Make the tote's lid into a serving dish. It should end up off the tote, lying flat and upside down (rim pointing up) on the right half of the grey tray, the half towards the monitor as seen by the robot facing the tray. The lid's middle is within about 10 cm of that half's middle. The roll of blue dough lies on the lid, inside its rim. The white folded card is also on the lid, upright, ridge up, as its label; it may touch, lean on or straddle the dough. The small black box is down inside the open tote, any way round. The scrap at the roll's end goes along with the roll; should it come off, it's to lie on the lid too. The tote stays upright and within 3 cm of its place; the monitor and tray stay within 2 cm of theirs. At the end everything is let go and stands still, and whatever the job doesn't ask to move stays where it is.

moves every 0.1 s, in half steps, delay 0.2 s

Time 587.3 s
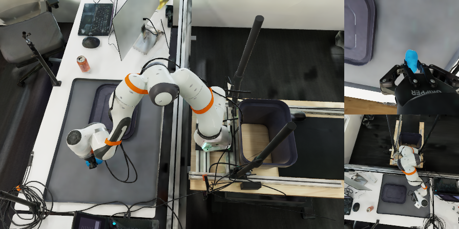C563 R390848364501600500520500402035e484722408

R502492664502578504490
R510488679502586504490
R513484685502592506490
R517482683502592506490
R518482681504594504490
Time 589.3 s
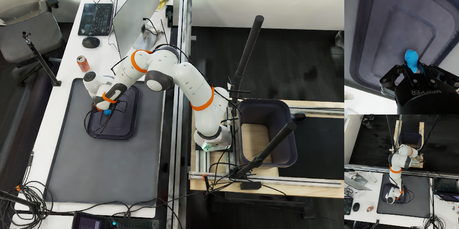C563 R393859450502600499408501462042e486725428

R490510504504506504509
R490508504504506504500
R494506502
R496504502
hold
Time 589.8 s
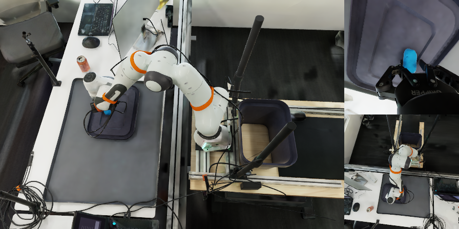C563 R391861450500600499407500464060e485726428

hold
hold
hold
hold
hold
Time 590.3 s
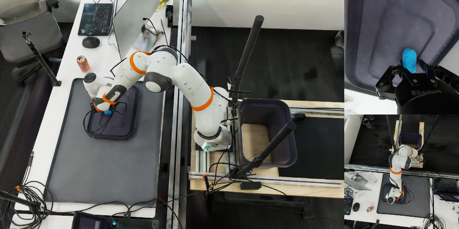C563 R391861451500600500407500464060e485726427

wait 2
R502474500
R502448500
R504406500500498498500
R512370501
R539374526505492486500
R564390549509488476500
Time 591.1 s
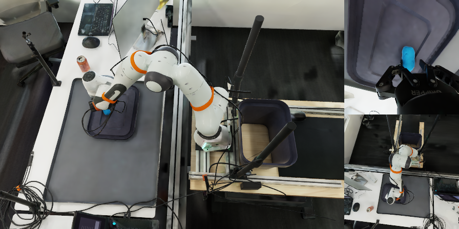C563 R389853452498600501406499465060e487724427

R596440591518478465493
R614482623524472457493
R623512642528470453491
R623522646528468449500
R619524644528468449491
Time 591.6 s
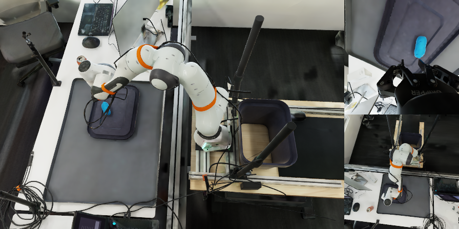C563 R403841469515598514412520457053e492718426

R615524642528468449500
R613522643530468449492
R613522645530468447500
R610520641529470447493
R608518637528470449500
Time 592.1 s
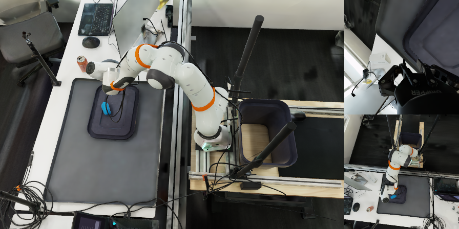C563 R424846498537585538431553450040e489722429

R595514619524474455495
R581510600520478459500
R559506569513484469500
R542502546509488476500
R523496525505492484500
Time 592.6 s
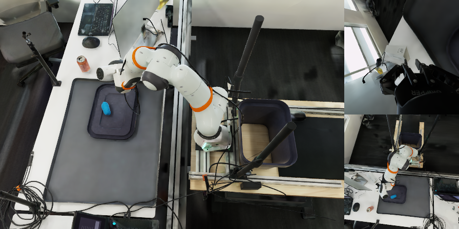C563 R441850520549566557453575453034e485728431

R511492513503494488500
R506492506500496492500
R506492504500496492500
R508492504498496492500
R508494504498496492500
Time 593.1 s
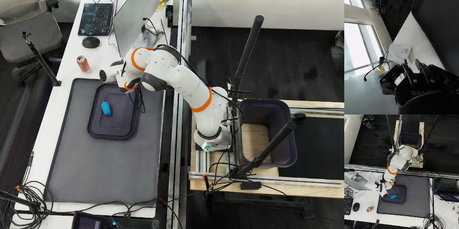C563 R443851523550563560457578453034e484729431

R508494502498498494500
R506496500
R504496500
hold
hold
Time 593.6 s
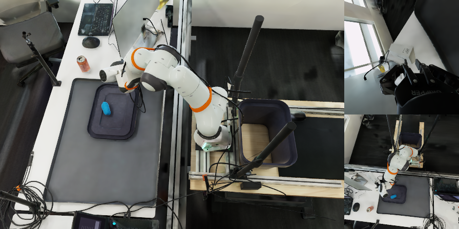C563 R444850523551562560461579452034e484729431

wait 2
R509510516
R518520533
R524528543
R526536549
R520542547
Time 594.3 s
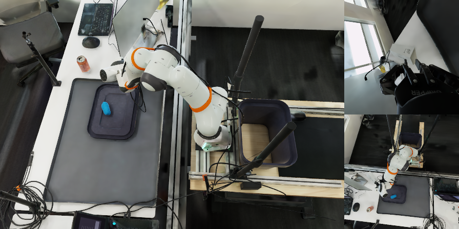C563 R446850526552561560462580453034e484730432

R516544543
R514544539
R512544537498496506500
R510540533498498506500
R511536531500498506500
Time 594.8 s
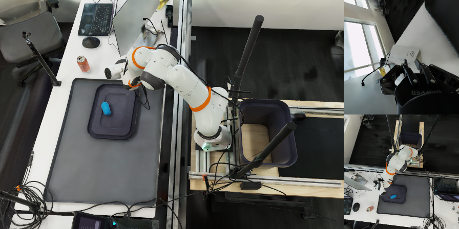C563 R451855532553560560462580453034e483733436

R507532528500498506500
R505528526500498506500
R499526518498498508493
R495524512498498508493
R494520510498498508468
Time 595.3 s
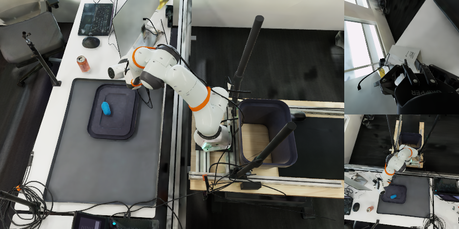C563 R454858536553559560463580453032e483735438

R494518508500498508473
R494516508500498508476
R494516508500498508485
R494518506498500508489
R494518504498500506490
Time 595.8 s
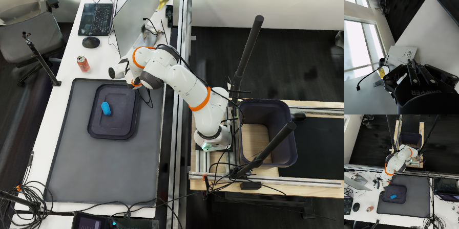C563 R454859537552560561463580453010e483736438

R496516502498500506490
R496516500498500504491
R496514498
R498514496
R498512496
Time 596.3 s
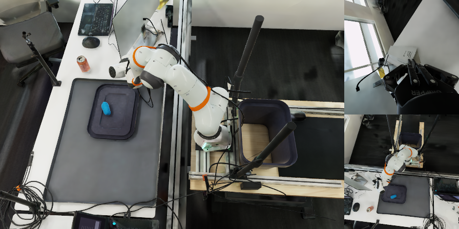C563 R454859538551561561461579453010e483736439

R498510496
R498484496504500496491
R498460498510500492491
R498436498517500487491
R500414498521500483491
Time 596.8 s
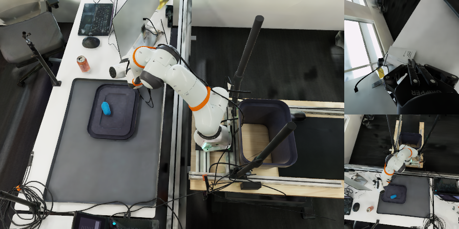C563 R454860538551561561461579453009e482736438

R504404498523502481491
R508402498523504481491
R512414499519506485491
R516426501515506489491
R518436501512506493491
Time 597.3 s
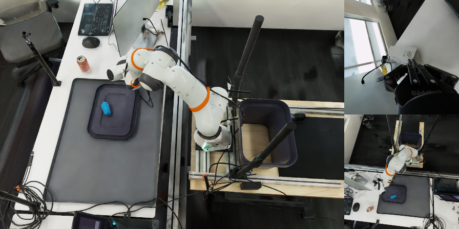C563 R451855537553554565467584457009e481736436

R518440501512506493491
R518440499510504492491
R516442497510504492491
R514448495508504494491
R514464493506504496491
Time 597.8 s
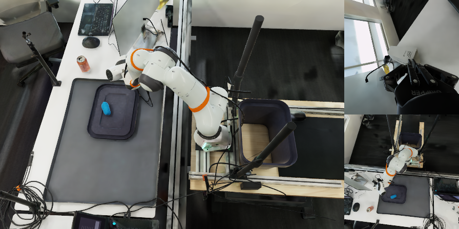C563 R452851538554551567468586460009e481735435

R514482493
R512496495
R508504498
R502506500
R498504502
